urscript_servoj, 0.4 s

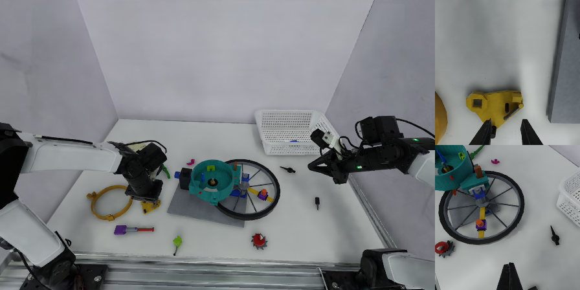R joints 5 61 51 -45 -35 -39, 256 -279 212, 42 62 -66, 83 -56 0, 0. L joints -38 91 51 -40 -5 -29, 240 232 47, 19 -3 -98, -15 -99 0, 24. Camera -174 11 666, 75 0 -66, 2 -100 2
servoj([0.0885, 1.0577, 0.8987, -0.7908, -0.6185, -0.6821]) # right
rq_move(255) # right
servoj([-0.6667, 1.5839, 0.8831, -0.6911, -0.0886, -0.5099]) # left
rq_move(191) # left

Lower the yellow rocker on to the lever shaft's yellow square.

servoj([-0.6586, 1.6179, 0.8668, -0.6460, -0.0838, -0.5005]) # left
rq_move(193) # left
